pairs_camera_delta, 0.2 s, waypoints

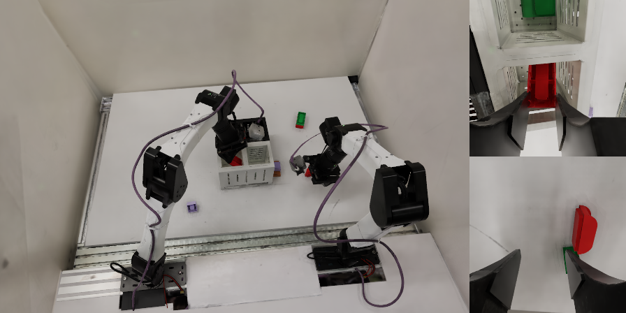R 303 73 1000, -23 56 79, -21 -83 52, 53. L -15 -2 984, 42 58 70, 7 75 -66, 31. Camera 966, -2 -53 -85

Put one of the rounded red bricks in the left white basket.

R: position x=+0 y=+0 z=+0 rotation rx=+0.0 ry=-0.1 rz=-0.1 grip=+1 | L: position x=-2 y=+13 z=+10 rotation rx=-0.8 ry=-4.4 rz=+2.1 grip=-11
